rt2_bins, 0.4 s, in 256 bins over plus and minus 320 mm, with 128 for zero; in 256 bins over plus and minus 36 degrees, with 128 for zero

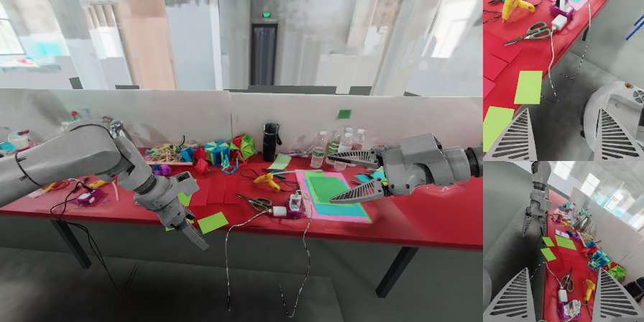R 471 -212 317, 43 79 -44, 85 -20 49, 119. L 472 169 111, 20 -37 -91, -87 -49 0, 119. Base. Camera 43 26 612, 87 1 -50, 0 -100 -1

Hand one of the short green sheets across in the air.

0 128 128 128 128 128 128 2 128 128 128 128 128 128 3 136 128 128
